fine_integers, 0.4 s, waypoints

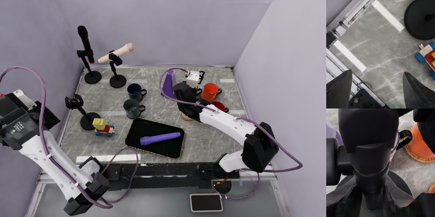R 373 -156 209, 90 -28 -33, -27 -96 9, 22. L 138 446 301, 50 49 -72, 71 -71 1, 52. Camera -124 7 858, 51 -3 -86, -2 -100 2
37259,-15573,20918,23778,-2417,16595,2239,13759,44575,30099,-24714,-10338,-10118,5191

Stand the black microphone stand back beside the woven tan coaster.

39295,-21829,26134,23153,-3488,18477,0,13761,44576,30082,-24719,-10340,-10112,5162
